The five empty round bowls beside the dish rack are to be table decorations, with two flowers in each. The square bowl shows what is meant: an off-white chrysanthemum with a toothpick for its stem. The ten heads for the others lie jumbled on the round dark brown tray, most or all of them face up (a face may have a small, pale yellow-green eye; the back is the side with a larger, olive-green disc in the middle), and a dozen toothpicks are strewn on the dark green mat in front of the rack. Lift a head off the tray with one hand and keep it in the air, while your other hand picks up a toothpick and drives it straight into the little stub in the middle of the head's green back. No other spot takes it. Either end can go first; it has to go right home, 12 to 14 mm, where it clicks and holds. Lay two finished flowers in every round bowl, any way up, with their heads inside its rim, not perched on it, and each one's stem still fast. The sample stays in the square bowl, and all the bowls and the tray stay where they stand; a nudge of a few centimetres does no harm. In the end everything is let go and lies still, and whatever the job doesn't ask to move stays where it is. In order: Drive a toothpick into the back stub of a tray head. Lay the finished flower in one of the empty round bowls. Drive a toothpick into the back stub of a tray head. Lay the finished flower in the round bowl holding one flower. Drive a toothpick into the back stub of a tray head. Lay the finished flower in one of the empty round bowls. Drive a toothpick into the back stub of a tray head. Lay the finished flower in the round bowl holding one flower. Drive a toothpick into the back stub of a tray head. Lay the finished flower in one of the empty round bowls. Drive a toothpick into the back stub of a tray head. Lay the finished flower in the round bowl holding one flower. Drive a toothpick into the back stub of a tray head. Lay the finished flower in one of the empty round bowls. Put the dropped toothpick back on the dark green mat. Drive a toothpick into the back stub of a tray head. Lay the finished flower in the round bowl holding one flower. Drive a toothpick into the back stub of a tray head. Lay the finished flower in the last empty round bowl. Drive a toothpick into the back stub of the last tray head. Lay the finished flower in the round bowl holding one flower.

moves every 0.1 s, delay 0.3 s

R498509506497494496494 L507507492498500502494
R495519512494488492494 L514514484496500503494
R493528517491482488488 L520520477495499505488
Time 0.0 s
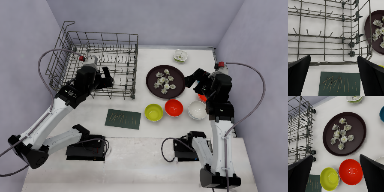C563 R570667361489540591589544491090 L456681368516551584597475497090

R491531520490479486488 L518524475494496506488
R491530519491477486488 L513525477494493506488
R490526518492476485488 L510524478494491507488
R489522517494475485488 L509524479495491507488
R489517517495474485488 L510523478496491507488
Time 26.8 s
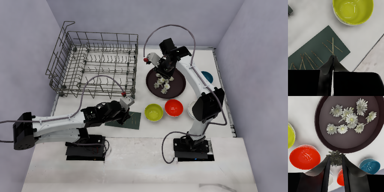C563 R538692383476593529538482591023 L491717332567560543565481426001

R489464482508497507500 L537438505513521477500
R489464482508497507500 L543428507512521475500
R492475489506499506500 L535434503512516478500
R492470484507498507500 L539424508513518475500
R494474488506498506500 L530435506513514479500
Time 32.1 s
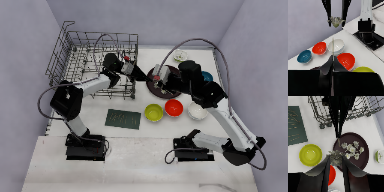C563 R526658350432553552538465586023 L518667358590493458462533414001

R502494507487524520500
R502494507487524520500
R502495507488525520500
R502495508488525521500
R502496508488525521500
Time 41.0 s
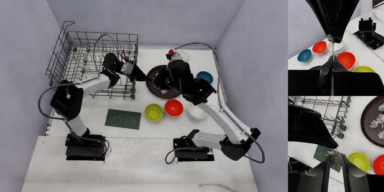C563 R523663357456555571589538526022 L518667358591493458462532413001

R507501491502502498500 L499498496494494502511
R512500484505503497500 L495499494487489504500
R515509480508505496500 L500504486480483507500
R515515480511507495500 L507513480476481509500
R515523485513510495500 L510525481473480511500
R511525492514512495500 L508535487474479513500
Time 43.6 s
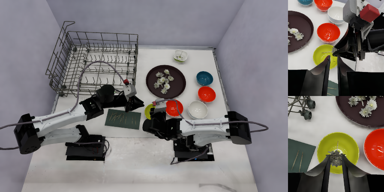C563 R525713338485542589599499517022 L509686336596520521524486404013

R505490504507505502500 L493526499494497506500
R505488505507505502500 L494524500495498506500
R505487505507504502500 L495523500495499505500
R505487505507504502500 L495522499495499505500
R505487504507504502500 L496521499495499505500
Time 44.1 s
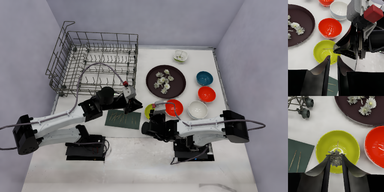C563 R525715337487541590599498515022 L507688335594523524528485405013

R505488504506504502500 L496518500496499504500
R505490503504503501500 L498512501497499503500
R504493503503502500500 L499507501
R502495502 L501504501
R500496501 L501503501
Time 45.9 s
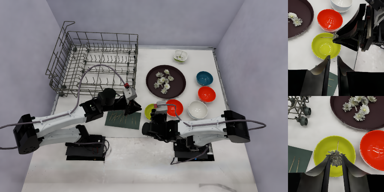C563 R527712339490535593599498511022 L506694335593529524530482406013

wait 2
R498513501
R497521502
R497528503
R501529502
R502526502
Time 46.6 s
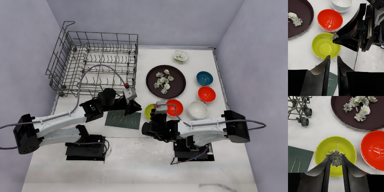C563 R526712339489534593599500511022 L506694335593529524530482406013

R502522502
R503521502
R504521501
R504520501
R504519500
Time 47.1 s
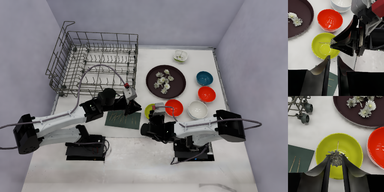C563 R525719339489534593599500512022 L506694335593529524530482406013

R506520500
R506518500
R506515500
R506512500
R507511500
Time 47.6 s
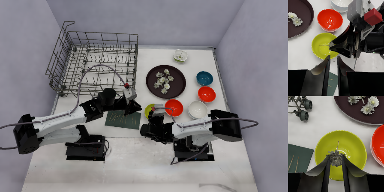C563 R524723340489534593599501512022 L506694335593529524530482406013

R508511500499500497500
R509511500499500497500
R508510500499500497500
R504506500
R501502500
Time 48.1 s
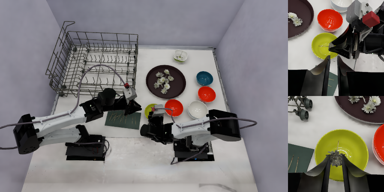C563 R524724340488534593599501512022 L506694335593529524530482406013

hold
hold
hold
R500500500500500500523
R500499500500500500523
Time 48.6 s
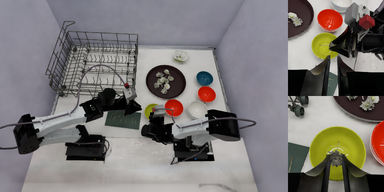C563 R525726340489535593599499512022 L506694335593529524530482406013

R500499500500500500519
hold
hold
hold
hold
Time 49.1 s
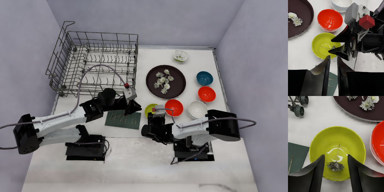C563 R526726340489535593599499512045 L506694335593529524530482406013

R501485500499499499500 L490511497499496504500
R502470500498498499500 L481522495498492508500
R501465500 L478526493498492509500
R500466510495495498514 L473538490495489513500
R503476518492492493514 L472547489491487516500
R508489530488487488510 L473551489488484517500
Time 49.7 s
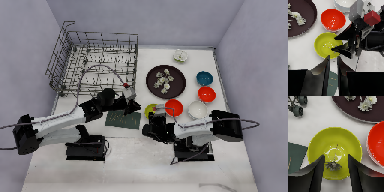C563 R527723340489536593599499513045 L504694336591530528534483407013

R503494535486481488500 L474550491486482517500
R493495525489481492500 L479539494489485514500
R486495526488477494500 L481536496488484513500
R481492529488475496500 L483536496487484513500
R483490527491480498500 L486531496489487511500
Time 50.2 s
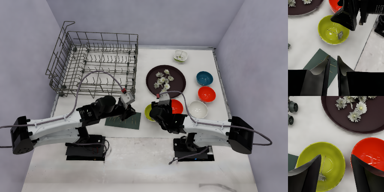C563 R533717349490546588599494514058 L499702333583542537547483413013

R485491531491479498500 L487529495489486511500
R483493531489476497500 L487525496489484510500
R485491528492480499500 L490519496491487508500
R489491533491481498500 L489520497490486509500
R489494531489478497500 L488520497489484509500
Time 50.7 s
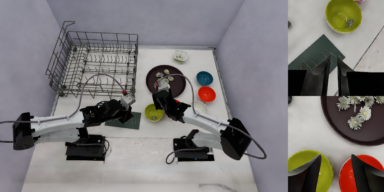C563 R535719360482563575593488533058 L495712332570557544563480425013

R488494526491481497500 L490517496491487508500
R493495531490481496500 L488519495491485509500
R494496529488479495500 L485520496492484510500
R493495525490482497500 L487516497493486509500
R497496531490483496500 L484517498495484510500
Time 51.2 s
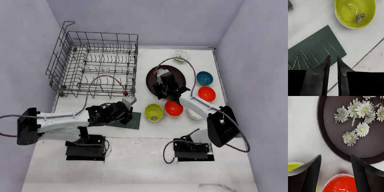C563 R537719374476574562587488549058 L493718331558567547575478438013

R499499528488481495500 L482517498497482510500
R496497524490484497500 L484513498499485509500
R499498529489483496500 L481514499501483510500
R501500526486482495500 L479512502503480511500
R498497522489484497500 L481510502503483510500
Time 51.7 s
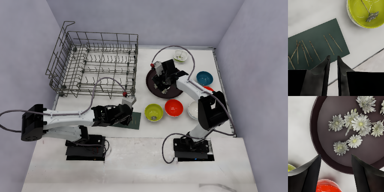C563 R538719387473584547576489564058 L491722330544574550586481453013

R500501522488485497500 L479511502503483510500
R502504512487486496500 L478510503504483510500
R499502516487486496500 L478510502504484510500
R498502511491490498500 L481508502504488509500
R499507502491492498500 L480511502504489508500
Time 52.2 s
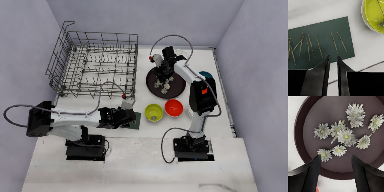C563 R540720399474591531565492576058 L489726330530576557594487468013

R498507497491494498500 L481512502504490508500
R496506502493494498500 L482514502504491509500
R496507505494495499500 L482514502504492509500
R497508502495496498500 L482512502504493508500
R497507503495497498500 L483510501504493507500
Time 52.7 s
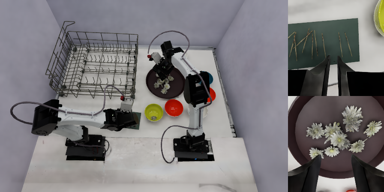C563 R541722404477595520557496582058 L487729331518576562598492480013

R498506504496497498500 L483510501504493507500
R497505505497497498500 L483510501504494508500
R497503502497498499500 L483507501503496508500
R497501500 L483504501503497507500
R497499500 L484502501503498506500
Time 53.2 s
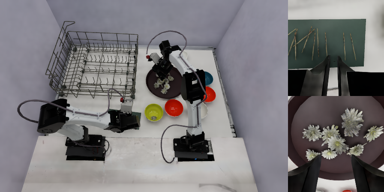C563 R542726406480597514554499584058 L486733331512576564599495487013

R496498501 L485501501503499506500
R496498501 L484501501503499507500
R496498502 L485501501503499507500
R496499501 L486501501503499506500
R497500500 L489501500502500505500
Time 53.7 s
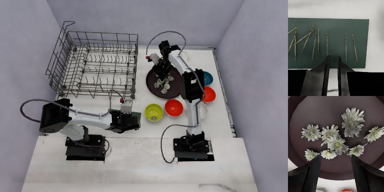C563 R542727406481598511553500585058 L486734331510576564599496490013

R498501499 L492502500501500503500
R498500499 L495502500
L497502500
L497502500
L498502499
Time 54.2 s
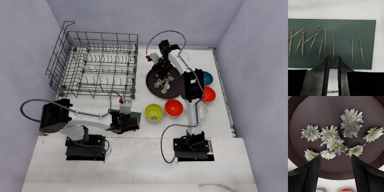C563 R542726406481598511553500585058 L483734331506575566600501490013

L498502499
L500500500
hold
hold
L502499500
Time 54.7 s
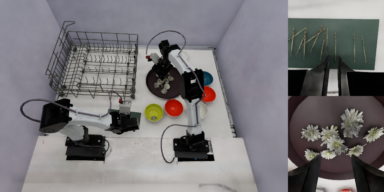C563 R542727406481598511553501585058 L482734331505575566600502490013

R500499501502508500494 L502499500
R501498501502516500494
R501497501503524500495
R503497500504529499500
R504494500505531498500
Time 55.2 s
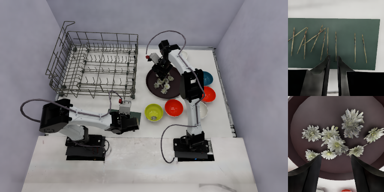C563 R541727406481597511555501584055 L481735331505575566600502490013

R504488502507532498500
R503482505509533498500
R503481505510533499500
R503483504509533498500
R504486503508534498500
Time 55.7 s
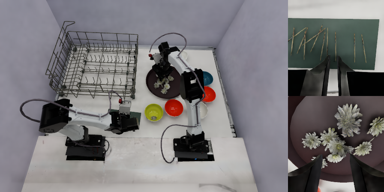C563 R542730405486598515577501564053 L482734331505575566600502490013

R504486504508534498500
R505487503508534498500
R505486502509534498500
R506484502509534497500
R505484502509534497500
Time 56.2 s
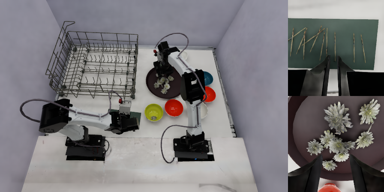C563 R542728406494597523594498533053 L482734331505575566600502490013

R506484503509534497500
R507484503509534497500
R508483502509534497500
R508482501509534496500
R507482501509534496500
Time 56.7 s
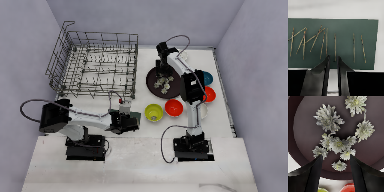C563 R542727406504596527600496498053 L482734331505575566600502490013

R507481502509534496500
R508481503509534496500
R509483503508534496500
R510487502507534495500
R510491500506534495500
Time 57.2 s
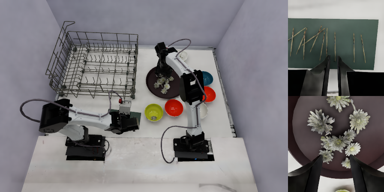C563 R542726405515595527593496463053 L482734331505575566600502490013

R510496499504534494500
R511501497503534493500
R512502497503533493500
R512505496503529493500
R512507496502525493500
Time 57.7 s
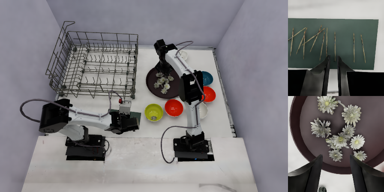C563 R542721406523594526573501432053 L482734331505575566600501490013

R511508497502517493500
R510510498502511493500
R510510498502507493500
R510512498501505493500
R510512498501504493500
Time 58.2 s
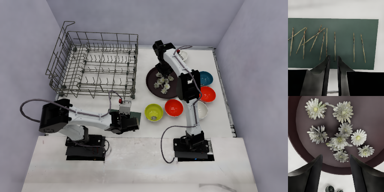C563 R542722406530593519552501414053 L482734331505575566600501490013

R509509499501503493500
R510508499501502493500
R510507499501502493500
R510507498501502493500
R510507498500502492500
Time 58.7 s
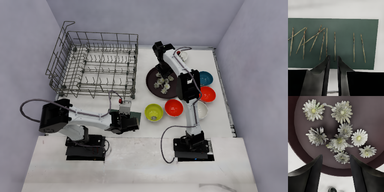C563 R542724406531593518548501412053 L482734331505575566600501490013

R509505498500501493500
R506501500501501495500
R504501499500500497500
R503501499
R501501499
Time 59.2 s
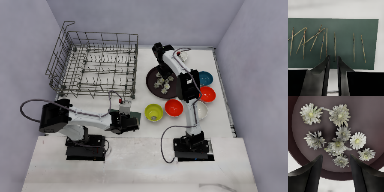C563 R544725406535592518547500412053 L482734331505575566600501490013

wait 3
R500509499498500503500 L501504504
R500516499497500505500 L501508507
R500516499497500505500 L502509506
R497516501498500506500 L499512506
R497514503499500506500 L497514504500501503500
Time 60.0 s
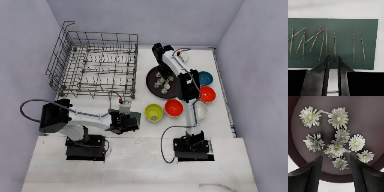C563 R545726405537591518547498412053 L482734331506575566600501490013

R497514503499500506500 L495515504499501504500
R497511503499499506500 L495513503499501504500
R497510503499499505500 L495512502499501503500
R498510503499499505500 L494512500500501503500
R498511502499499504500 L494513500500501504500
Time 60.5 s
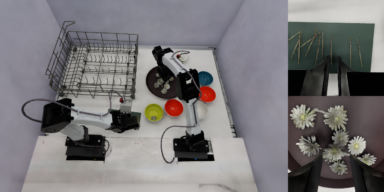C563 R545731404536592516547497412053 L484736333507574566600499490013

R498512501499499504500 L494513500500501504500
R498510501499499504500 L494512501500501504500
R498506502500500504500 L494510500500501503500
R498503503500500504500 L494509500500500503500
R498503502500500504500 L493508500500500503500
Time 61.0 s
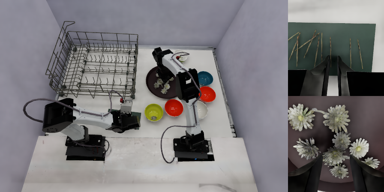C563 R545735404535593516547497412053 L484737333508575566599499490013

R499502501499500504500 L493508500500500503500
R499502501499500504500 L493508500500500504500
R499501501499500503500 L494507500500500503500
L496504501
L498501501
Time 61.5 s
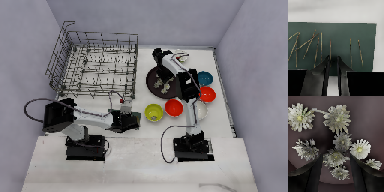C563 R544736405534593516547498412053 L484738333507575566599499490013

L498501501
L498501501
L498501501
L498501501
R500500501501500500494 L498501501500500501487
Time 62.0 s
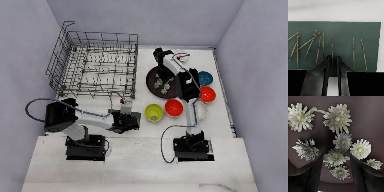C563 R544736405532594515547498412053 L483739333506575566599501489013

R500500501501500500494 L498501501500500501487
R500499501500500500488 L497501501500500501493
R500500500500500500488 L496501500
R500499499500500500488 L496501500
R500499499500500500488 L496501500
R500498499500500500488 L497501500
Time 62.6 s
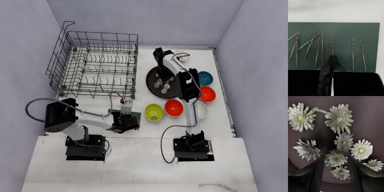C563 R544737405531594515547499412042 L484739333507575566599500489001

R500498499500500500488 L497501500
R501499499500500500488 L496501500
R501499499500500500488 L496501500
R501499499500500500494 L497501500
R501499499500500500494 L497501500
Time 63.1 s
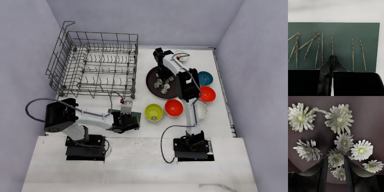C563 R544737405531594516547499412030 L484739333507575566599500489001

R499478497500498500494 L498490499499504501500
R497457496500496500504 L499478499499508500500
R491444493502491500500 L502472499499513498500
R486435491504486500500 L507469497498516495500
R486443490504486500500 L508476496498515495500
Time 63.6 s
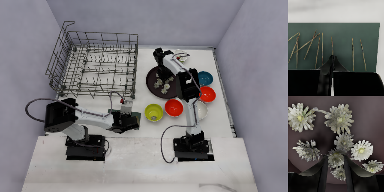C563 R544737405531594515547498412030 L483739334507575566599501488001

R481444487505482500500 L510482495497517495500
R478445487506480500500 L514483494497519493500
R482453488505482500500 L516484495497517491500
R481450486506480500500 L521480495498519488500
R480449485507479500500 L524478494498521487500
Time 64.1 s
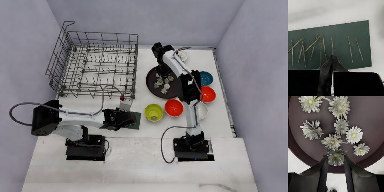C563 R541722402529594519559498419030 L483732334519575563596498473001

R483454488507482500500 L522480495498519488500
R482450486508480500500 L523476495500520487500
R484449483508479500500 L524473495502521486500
R488456486507482500500 L521476495502518488500
R487453483508480499500 L522471496505519487500
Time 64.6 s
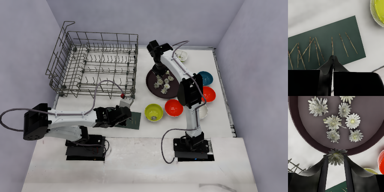C563 R534710395525593527576499435030 L485728333536576555589490457001

R487452480508479499500 L521468496508520486500
R489460484507482499500 L519471497508517487500
R489457480508480499500 L519467498510518485500
R489454478509478498500 L521463498511520485500
R490450473510475498500 L520460498513522484500
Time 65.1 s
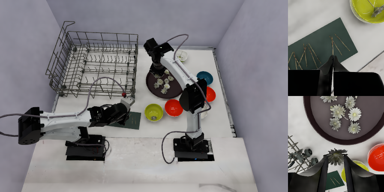C563 R530699389518591536589500455030 L488723332551571549579484440001

R490447469510473497500 L521456498515524482500
R494448468511473496500 L524453498515525481500
R497452468511473496500 L527452498514525480500
R498454469511473495500 L536445499513525479500
R500456469511473495500 L542439500512526476500
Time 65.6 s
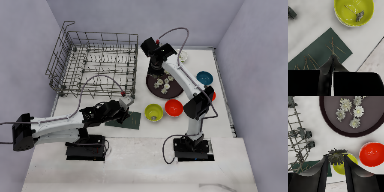C563 R525686381509589546598501478030 L490716333566560545566484426001

R502457469512474494500 L549431502511526474500
R503468479509481496500 L542436501509521477500
R504468479510481496500 L545427502510521475500
R507468479511481496500 L543424503511522474500
R504474484510485497500 L535434503509518478500
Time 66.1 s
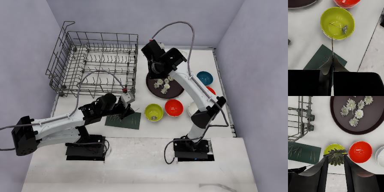C563 R524670367494583555599497514030 L498707336583545532544482412001

R505470479511482497500 L534432505511519477500
R507468478512481497500 L532431503513522476500
R508466473513478495500 L535426507515524475500
R511464471515476495500 L532426509517525475500
R515464471516476495500 L528427507519526475500
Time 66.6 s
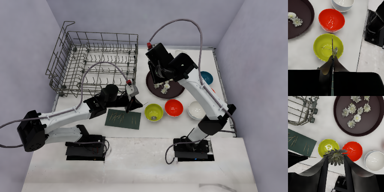C563 R525661359485579560593491535030 L509695339594529520526479406001

R518465474517477496500 L521432506522527476500
R518467475517477495500 L516438506523527478500
R514474480516477494500 L511445506525527480500
R509480485515477494500 L507450505526527482500
R499494497512476492500 L502458506527527484500
